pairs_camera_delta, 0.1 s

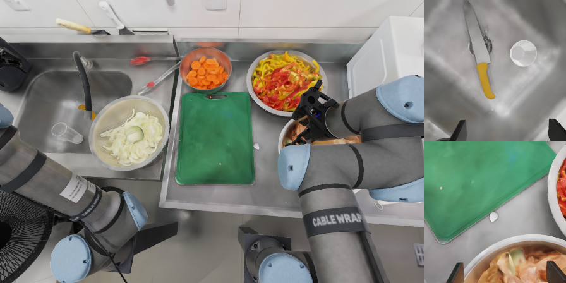R 249 -19 608, -18 15 97, 57 -79 23, 87. L -762 -242 775, 6 33 94, -79 59 -16, 88. Camera 1020, -5 -33 -94

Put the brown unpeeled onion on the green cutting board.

R: position x=+113 y=-4 z=+48 rotation rx=-8.7 ry=+12.4 rz=+0.4 grip=+1 | L: position x=+0 y=+0 z=+0 rotation rx=+0.1 ry=+0.0 rz=+0.0
